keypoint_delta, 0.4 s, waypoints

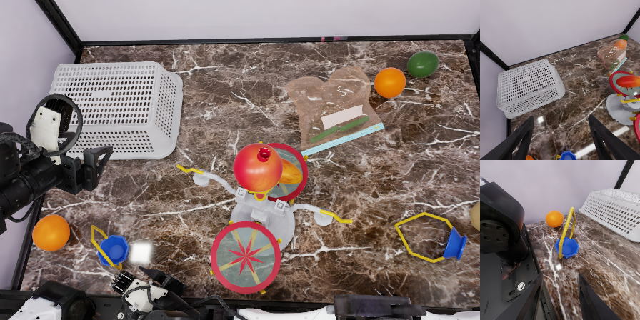R -266 767 81, -78 36 51, 55 -1 84, 49. L -306 559 289, 31 60 74, 92 0 -39, 77. Camera 850, -7 91 41, 100 7 0

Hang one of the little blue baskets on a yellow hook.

R451520532500492504495493497 L500500500504500498496500502
